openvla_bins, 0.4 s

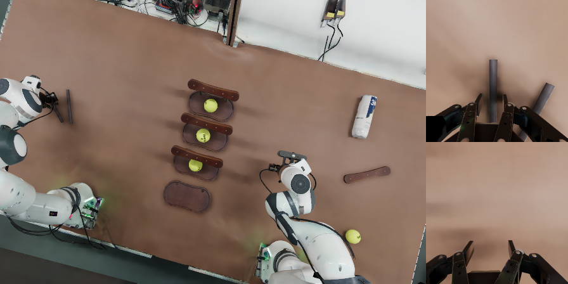R 327 125 1340, 3 -8 100, 98 21 -2, 62. L -830 -193 1433, 0 7 100, 87 -49 4, 37. Camera 1436, 1 -6 -100

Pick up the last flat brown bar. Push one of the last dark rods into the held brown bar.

215 127 126 123 123 192 185 128 128 128 128 128 128 109
